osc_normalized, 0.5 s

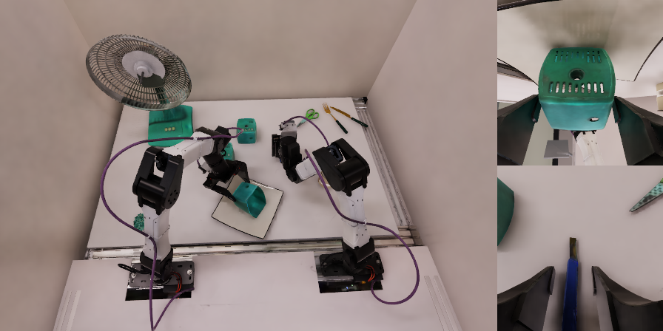R 500 -132 34, 95 4 -31, 5 -100 3, 40. L 264 51 82, -25 -35 -90, 80 -60 1, 78. Camera -210 42 964, 55 -3 -84, -5 -100 0

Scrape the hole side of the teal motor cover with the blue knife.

[-0.001, -0.002, -0.069, 0.002, -0.002, -0.001, 0.03, 0.000, 0.000, 0.000, 0.000, 0.000, 0.000, -0.33]
